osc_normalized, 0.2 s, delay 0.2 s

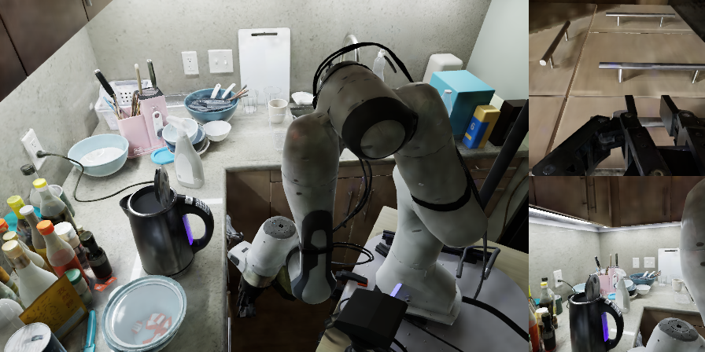R 366 268 92, 25 16 -95, -58 81 -1, 29. Camera 51 690 984, 39 -68 -62, -87 -49 0

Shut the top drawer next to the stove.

[-0.024, -0.001, 0.231, -0.044, 0.060, -0.001, -0.98]
